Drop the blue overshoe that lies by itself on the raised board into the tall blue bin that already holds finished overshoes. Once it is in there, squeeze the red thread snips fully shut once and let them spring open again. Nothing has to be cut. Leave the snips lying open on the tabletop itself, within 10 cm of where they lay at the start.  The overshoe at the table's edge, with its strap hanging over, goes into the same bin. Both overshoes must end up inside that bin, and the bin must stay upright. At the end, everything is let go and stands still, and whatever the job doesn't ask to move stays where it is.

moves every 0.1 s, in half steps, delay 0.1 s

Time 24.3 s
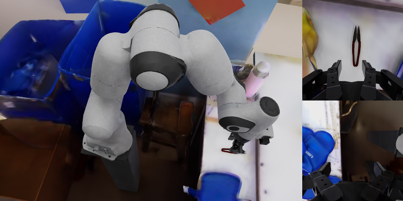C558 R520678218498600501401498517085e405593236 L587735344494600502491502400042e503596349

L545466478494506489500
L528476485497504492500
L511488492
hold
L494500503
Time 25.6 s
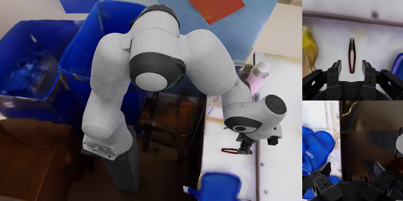C558 R520678218498600501401498517085e405593236 L594731341499600500489500401042e503596348

L498496500
hold
hold
hold
hold
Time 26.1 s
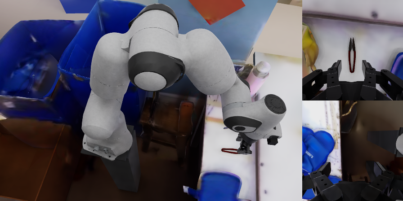C558 R520678218498600501401498517085e405593236 L593731341500600500489500401042e502595349

hold
L500512500
L498522500
L498540500
L498554500
L502560500
L506562499
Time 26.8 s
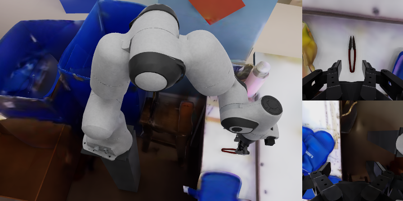C558 R520678218498600501401498517085e405593236 L592734342500600500489500401042e503596348

L510558498
L511550496
L511542496
L513536496
L513528496
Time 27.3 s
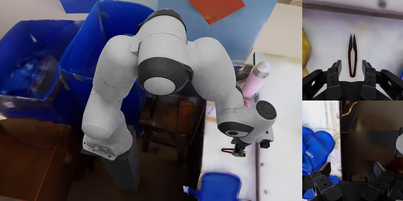C558 R520678218498600501401498517085e405593236 L591741342500600500489500401042e507598348

L513528496
L515530495
L515532495
L515528495
L515524495
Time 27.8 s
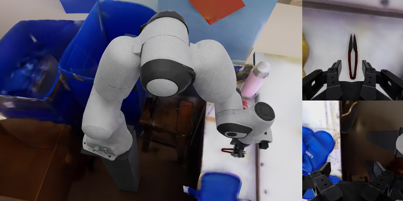C558 R520678218498600501401498517085e405593236 L591743342500600500489500401042e509599348

L515520493
L517518493
L517516493
L515516493
L513514494
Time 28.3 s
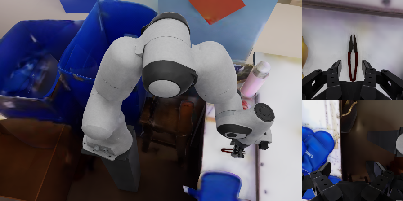C558 R520678218498600501401498517085e405593236 L591745342500600500489500401042e510600347

L508508497
L504502497
hold
L498494498
L496494499
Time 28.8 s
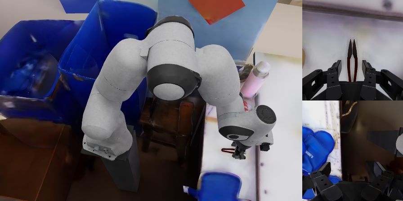C558 R520678218498600501401498517085e405593236 L593747342500600500489500401042e512602347

L496494499
L496494501
L496494501
L496494501
L496494501
L496494501
L494496501
L494496501
L492498501
L492500501
L494500503
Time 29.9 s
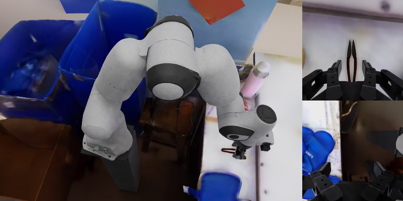C558 R520678218498600501401498517085e405593236 L593746341500600500489500401042e512602347

L496500503
hold
hold
L500500502500500500460
L500500500500500500460
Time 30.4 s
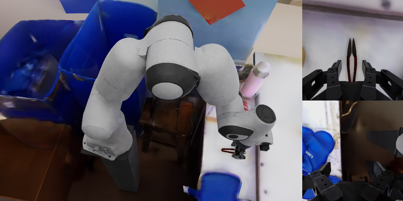C558 R520678218498600501401498517085e405593236 L593746341500600500489500401042e512602347

L500500500500500500460
L500500500500500500475
L500502500500500500484
L500502500500500500484
L500502500500500500484
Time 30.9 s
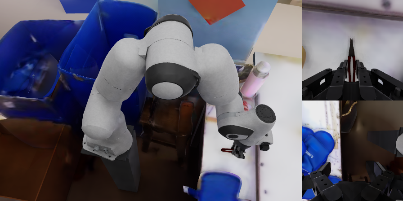C558 R520678218498600501401498517085e405593236 L592746342500600500489500401016e512601347

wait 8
L502500500500500500523
L502500500500500500523
L502500500500500500523
L502500500500500500514
hold
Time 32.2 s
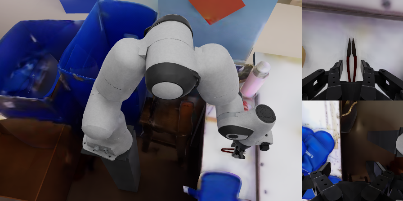C558 R520678218498600501401498517085e405593236 L592746342500600500489500401037e512601347

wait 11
L502488500
L502476500
L500442500
L496410501
L478380488490506504500
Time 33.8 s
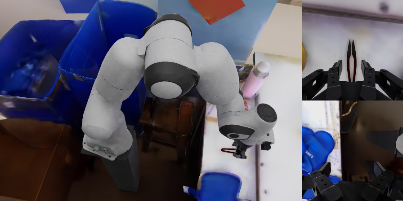C558 R520678218498600501401498517085e405593236 L594743341500600500489500401039e510600348

L459364474483510507500
L429386451467520510511
L402418435455528512511
L392458435453530512515
L395484445459528511505
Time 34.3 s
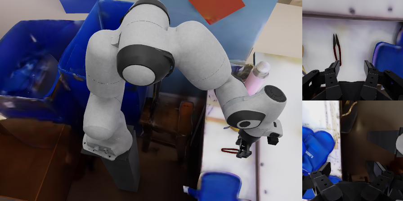C558 R520678218498600501401498517085e405593236 L587723333495598481479481404050e496592350

L418498461471520509506
L438500472479514508500
L461498484489508504500
L472496493494504503500
L480494499
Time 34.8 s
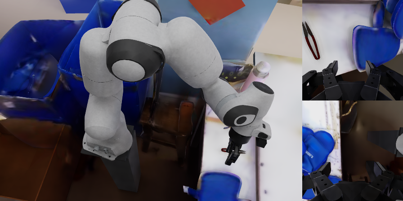C558 R520678218498600501401498517085e405593236 L577723326488593466470464412056e492590351

L482494501
L482494501
L482494501
L484494503
L488496502
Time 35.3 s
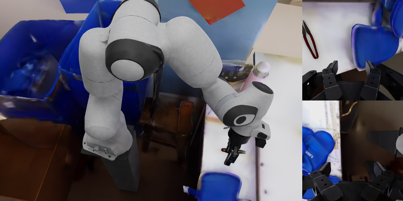C558 R520678218498600501401498517085e405593236 L576722325487593465470463412056e491590351

L492498501
hold
hold
hold
L504502499
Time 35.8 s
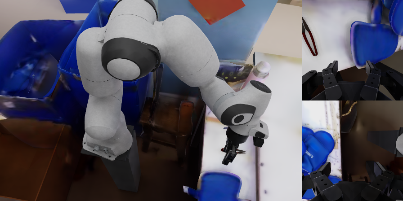C558 R520678218498600501401498517085e405593236 L574722326487593465470463412056e490589351

L504502499
L504502499
L504502499
L504502499
L504502499
L504502499
L504502499
L504502499
L504502499
L504502499
L504502499
L504502499
L499516492
L494532487500502500500
L483562474
L478588467500504500500
L474600466
L474600468
L482582475
